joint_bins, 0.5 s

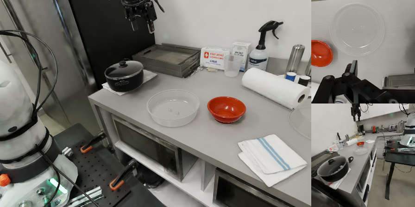R joints 5 -12 7 -133 1 130 11, 502 109 409, 14 3 -99, -2 100 3, 84. Camera 41 -464 578, 52 64 -57, 71 -69 -12

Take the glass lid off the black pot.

136 153 140 144 121 132 148 254
